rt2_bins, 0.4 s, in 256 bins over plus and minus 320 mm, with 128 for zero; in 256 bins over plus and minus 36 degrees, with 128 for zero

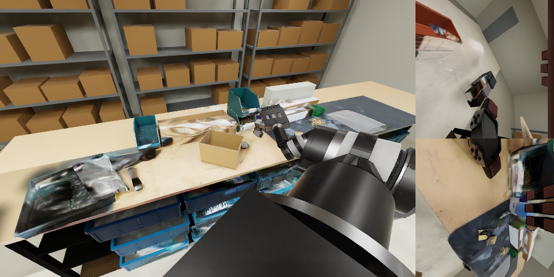R 424 -813 108, 86 -2 -52, -7 -99 -8, 100, tips -32 88 164, 24 193 214, 19 220 190, 20 238 159. L 404 481 60, 94 -1 -34, -12 -94 -32, 122, tips -34 -91 164, 70 -223 214, 65 -250 189, 62 -267 155. Base. Head -44 38. Camera 89 -40 655, 56 -55 -61, -70 -72 1

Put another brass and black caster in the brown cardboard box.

0 120 141 120 143 127 181 38 128 128 128 128 128 128 128 128 128 128 128 128 128 128 128 128 128 128 0 128 128 128 128 128 128 128 128 128 128 128 128 128 128 128 128 128
